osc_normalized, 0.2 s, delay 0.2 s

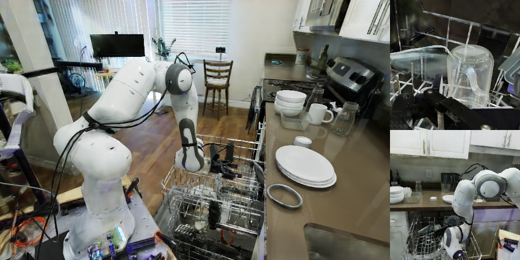R 625 -28 -184, 79 -58 -22, -56 -82 15, 85. Camera -25 -506 484, 52 71 -48, 81 -59 2

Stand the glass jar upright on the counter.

[0.026, -0.018, -0.006, 0.000, 0.000, 0.000, -1.00]
